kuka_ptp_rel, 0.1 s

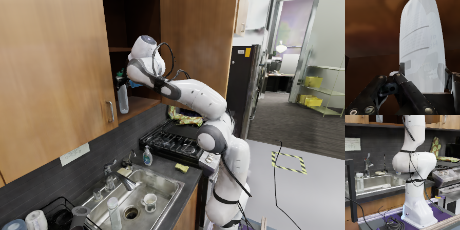R joints -18 0 13 -66 -4 111 5, 648 -68 673, 69 -13 -71, 18 98 0, 55. Camera -61 615 877, 46 -81 -36, -87 -49 0

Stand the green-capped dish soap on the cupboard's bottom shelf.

PTP_REL {A1 -0.01, A2 -0.05, A3 -0.01, A4 -0.07, A5 0.03, A6 0.02, A7 -0.02}
GRIP(16.9)
